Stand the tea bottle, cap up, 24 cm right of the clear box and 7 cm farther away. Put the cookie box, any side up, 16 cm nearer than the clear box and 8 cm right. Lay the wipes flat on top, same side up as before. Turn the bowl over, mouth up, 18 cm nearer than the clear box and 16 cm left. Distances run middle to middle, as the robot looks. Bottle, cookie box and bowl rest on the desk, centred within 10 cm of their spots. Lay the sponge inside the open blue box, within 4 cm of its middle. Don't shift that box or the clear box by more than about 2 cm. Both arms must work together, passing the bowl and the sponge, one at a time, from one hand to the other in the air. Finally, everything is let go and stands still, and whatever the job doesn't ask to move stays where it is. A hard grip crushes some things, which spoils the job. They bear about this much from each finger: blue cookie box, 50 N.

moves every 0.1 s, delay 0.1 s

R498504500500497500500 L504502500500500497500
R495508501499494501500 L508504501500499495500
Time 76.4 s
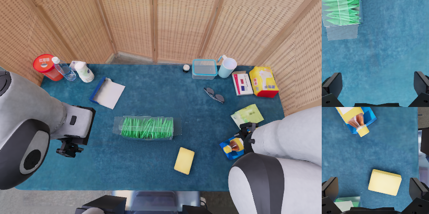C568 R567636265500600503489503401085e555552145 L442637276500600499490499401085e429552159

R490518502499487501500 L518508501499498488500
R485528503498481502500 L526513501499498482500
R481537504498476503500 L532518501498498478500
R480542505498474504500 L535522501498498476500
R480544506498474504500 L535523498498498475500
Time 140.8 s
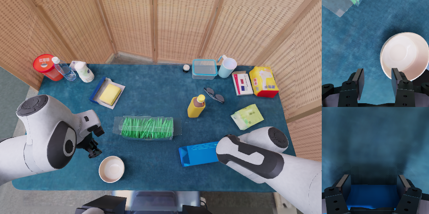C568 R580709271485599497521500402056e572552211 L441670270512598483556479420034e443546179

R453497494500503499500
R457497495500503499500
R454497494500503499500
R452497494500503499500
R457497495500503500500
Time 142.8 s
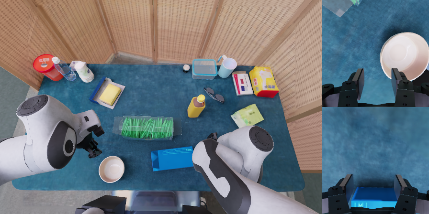C568 R563689272488599501517503401050e552545191 L441670270512598483556479420034e443546179

R527502526496497503500
R526504527496497503500
R528504529496496503500
R535503532497496503500
R528503527497497503500
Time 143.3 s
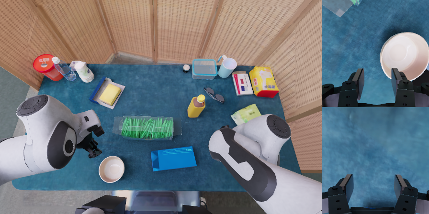C568 R576688279489599500519502402050e559546197 L441670270512598483556479420034e443546179

R531504528497497503500
R533504529497496503500
R537504532497496502500
R530504527497497502500
R532504527497497503500
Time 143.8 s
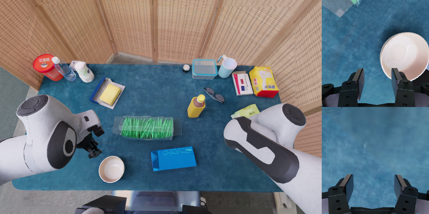C568 R588688287488599500521502402050e567548203 L441670270512598483556479420034e443546179

R534505528497497503500
R540504532497496502500
R533504527497497502500e524514526
R534505528497497502500e525516527
R535505529497496502500
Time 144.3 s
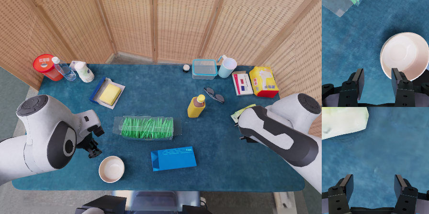C568 R600688294488599499523502403050e574551209 L441670270512598483556479420034e443546179

R538505532497496502500
R530505527497496501500
R533506528497497501500
R535506529497496501500
R541505531497496501500
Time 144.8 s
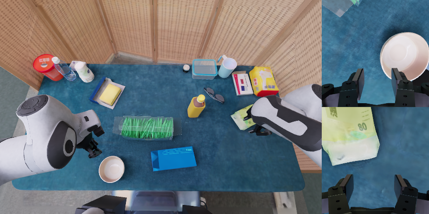C568 R611687302487599499525502403050e580555215 L441670270512598483556479420034e443546179

R534505526497497501500
R536506527497497501500
R538507527497497501500
R544506530497497501500
R537506525497497501500
